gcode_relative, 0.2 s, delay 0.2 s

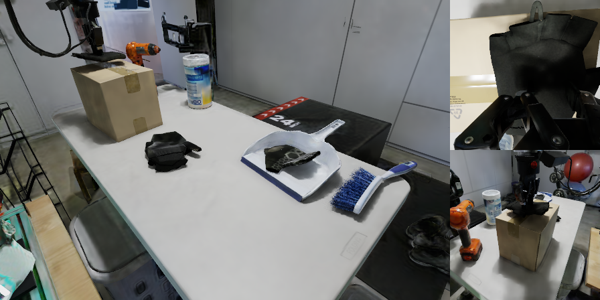R 473 412 259, -2 -2 -100, 4 100 -2, 42. Camera 165 -593 434, 57 62 -54, 73 -69 -3

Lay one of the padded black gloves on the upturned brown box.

G91 G1 X-0.1 Y0.3 Z-6.5 A-0.1 B0.1 C0.0 S1.8
